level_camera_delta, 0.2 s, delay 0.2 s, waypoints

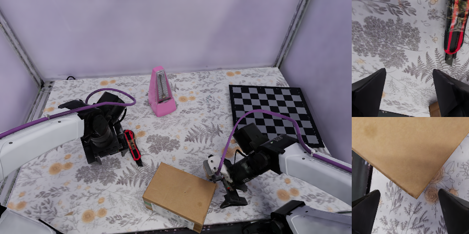R 119 656 260, -72 67 -19, -26 0 97, 84. L -213 631 367, -14 94 32, 91 0 41, 65. Camera 717, 0 77 64, 100 1 0

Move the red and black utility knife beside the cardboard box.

R500501500500501499500 L540510570500501500499
